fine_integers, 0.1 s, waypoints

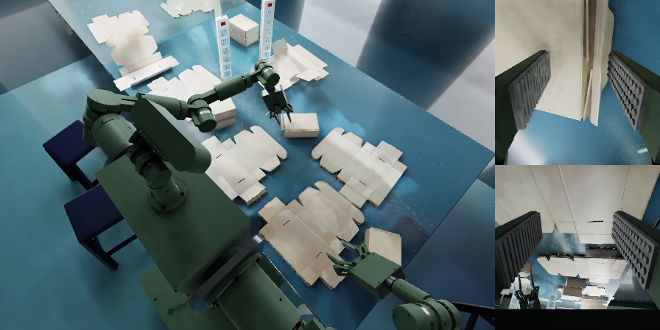R 323 -319 174, 16 60 -78, -98 16 -9, 58. L 692 241 62, 28 -26 -92, -68 62 -39, 48. Camera -30 -261 1033, 36 38 -85, 73 -68 0
32282,-31899,17436,-16749,19030,4908,5830,69243,24092,6171,-11836,26861,-5421,4762

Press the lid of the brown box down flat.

32283,-31869,17390,-16681,19065,4877,5979,69305,24016,5599,-11851,26899,-5298,4843
